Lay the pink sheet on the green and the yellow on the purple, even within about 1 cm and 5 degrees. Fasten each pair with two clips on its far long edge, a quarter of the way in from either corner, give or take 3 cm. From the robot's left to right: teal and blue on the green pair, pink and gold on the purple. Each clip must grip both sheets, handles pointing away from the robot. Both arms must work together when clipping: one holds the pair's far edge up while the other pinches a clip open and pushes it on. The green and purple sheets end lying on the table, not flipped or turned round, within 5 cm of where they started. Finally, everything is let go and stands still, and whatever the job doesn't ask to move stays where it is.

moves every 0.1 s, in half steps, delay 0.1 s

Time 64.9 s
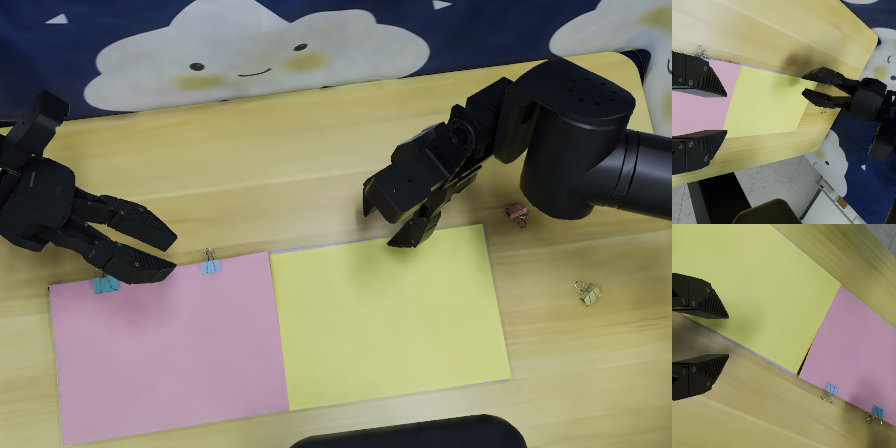C578 R517739304470592476437500577043e614661280 L454711287576560475514448416039e387629234

R571502518512478488500
R564502518509482489500
R564504518509484489500
R568506519514480489500e525496478
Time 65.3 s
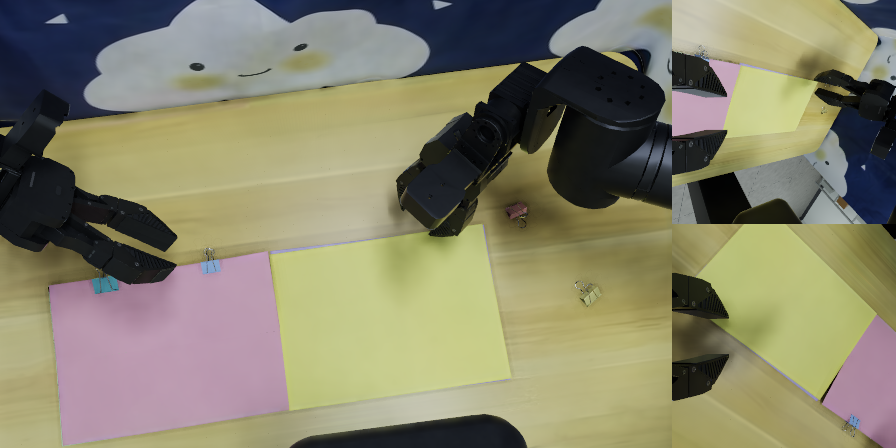C578 R529739307481596479426500567043e618658278 L454711287576560475514448416039e387629234

R565506516511482490500e524498480
R562508512510484491500
R569510517513480490500
R564508513511482490500
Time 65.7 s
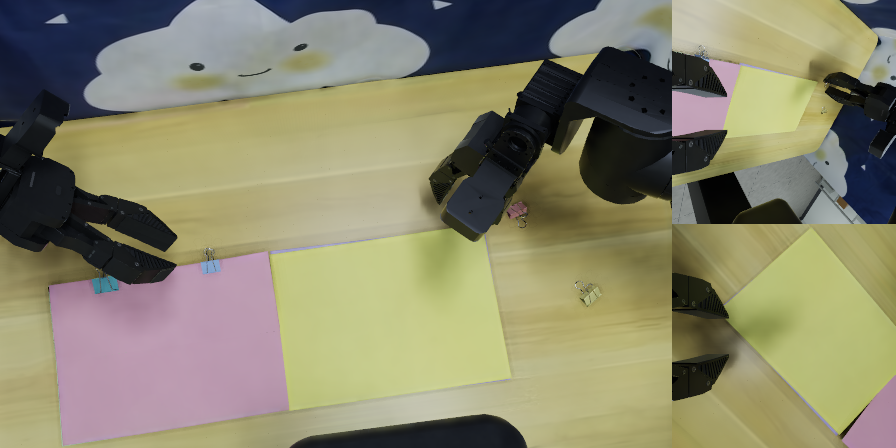C578 R542740310490599487416499555043e622657274 L454711287576560475514448416039e387629234

R555506514509486491500
R550506511510486493500
R545508511509490495500
R536506507506492496500
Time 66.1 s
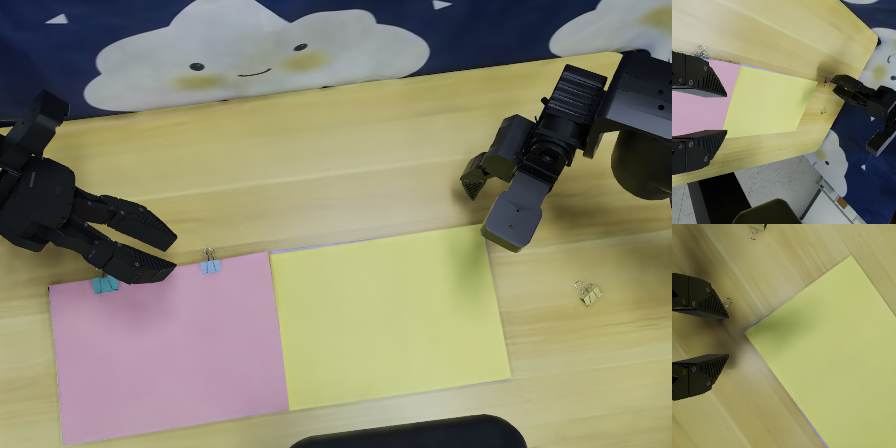C578 R552741313497600494411500545043e626655270 L454711287576560475514448416039e387629234

R528504506503494497500
R519502506503496497500
R517502505503496497500
R516502503
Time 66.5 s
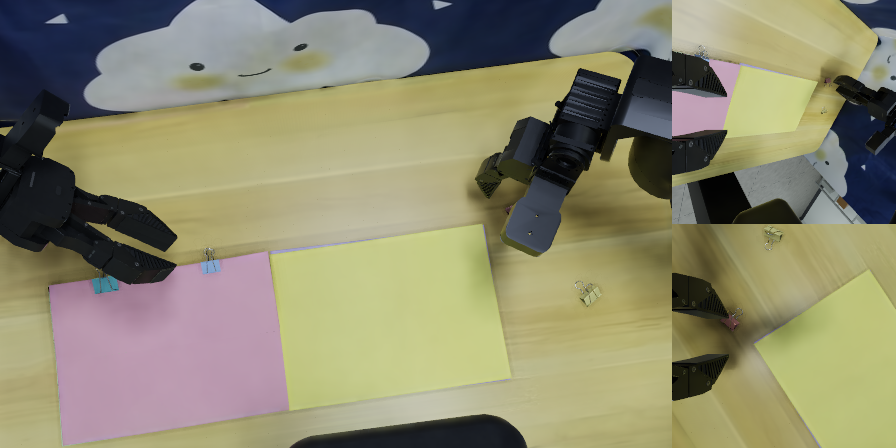C578 R557742314499600497408500540043e628654268 L454711287576560475514448416039e387629234

R518504504503496499500
R520504504503496497500
R518504504503496497500
R514502504
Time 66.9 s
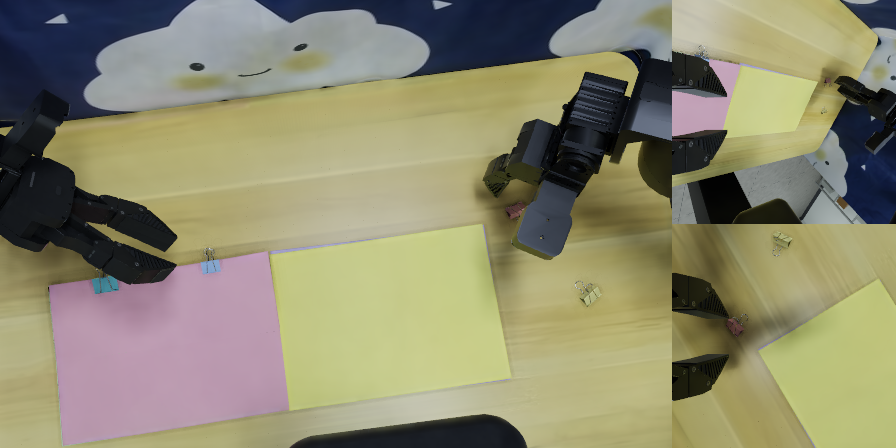C578 R560743315500600499407500537043e629654268 L454711287576560475514448416039e387629234

R508500501500458500500
R504500502500456500500
R504500506501438498500
R502502501501406498500
